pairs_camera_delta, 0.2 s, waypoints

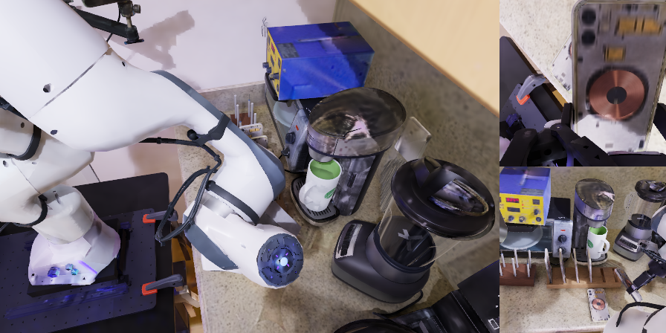R -48 175 720, -26 15 95, 70 71 8, 76. Camera 749, 0 -66 -75

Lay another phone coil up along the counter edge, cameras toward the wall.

position x=-8 y=+49 z=-26 rotation rx=-19.0 ry=+6.0 rz=+11.4 grip=-40
